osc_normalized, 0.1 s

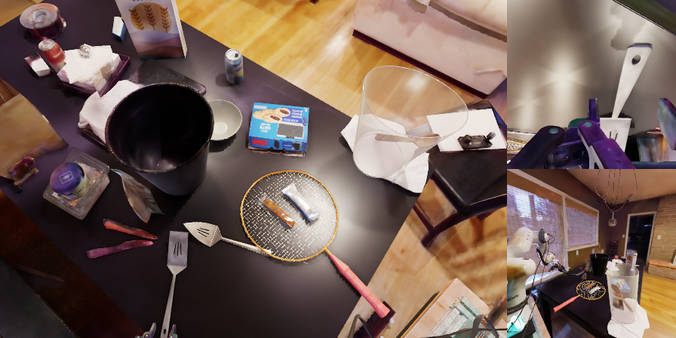R 529 408 47, 51 -50 -70, 69 72 -1, 48. Camera 373 244 959, 35 -30 -89, -65 -76 0

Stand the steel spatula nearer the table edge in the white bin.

[0.001, -0.005, -0.018, 0.000, 0.000, 0.000, -0.07]
